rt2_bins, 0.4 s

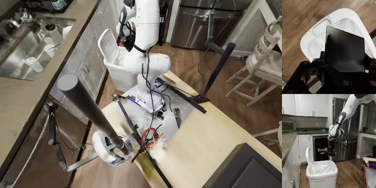R 504 -237 -145, 5 1 -100, 4 100 2, 77. Camera -369 341 765, 38 -31 -87, -63 -77 0

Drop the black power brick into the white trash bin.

0 155 142 66 124 128 145 149
